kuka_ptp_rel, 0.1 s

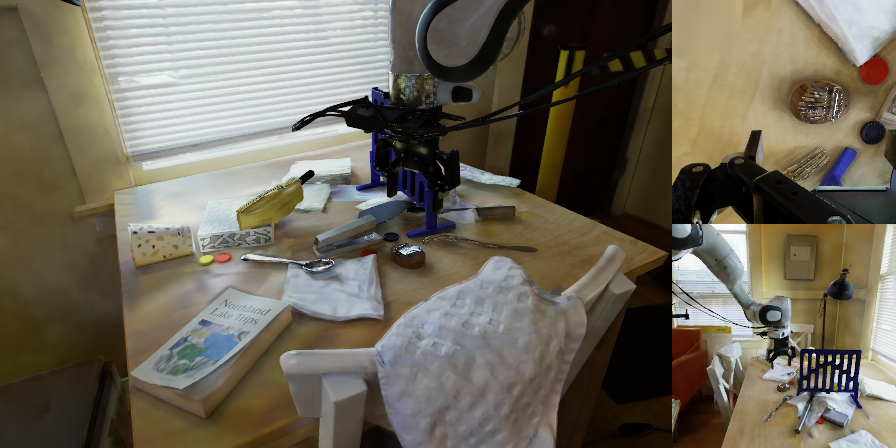R joints 31 21 -13 -119 7 139 104, 559 185 122, -1 0 -100, 100 1 -1, 85. Camera 168 737 445, 64 -60 -47, -70 -71 -5

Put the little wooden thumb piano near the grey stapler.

; hold
